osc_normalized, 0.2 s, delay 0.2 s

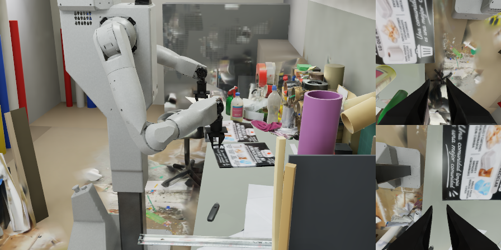R 426 5 103, 0 6 -100, 99 13 1, 29. L 340 595 123, 0 0 -100, -100 -5 0, 35. Base. Head 0 52. Camera 396 -1820 878, -5 94 -34, 100 6 0

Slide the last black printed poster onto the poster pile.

[0.010, -0.363, 0.030, 0.000, 0.000, 0.000, 0.34, 0.015, -0.251, -0.040, 0.009, 0.007, -0.008, 0.22, 0.000, 0.000, 0.000, 0.000, 0.000]
